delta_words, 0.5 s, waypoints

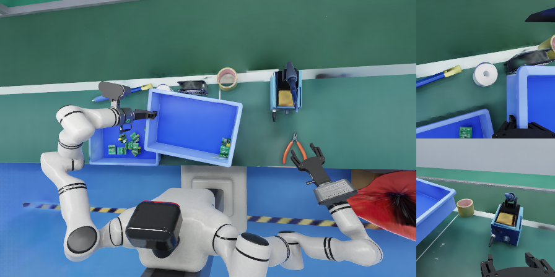R 225 753 -62, -30 60 74, 93 0 37, 62. L -343 757 83, 23 96 16, 95 -19 -23, 6. Camera 933, -16 99 -3, 99 16 0

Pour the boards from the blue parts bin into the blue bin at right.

L left 98 up 70 away 38 tipaway 13 cw 8 tipleft 4 close 6
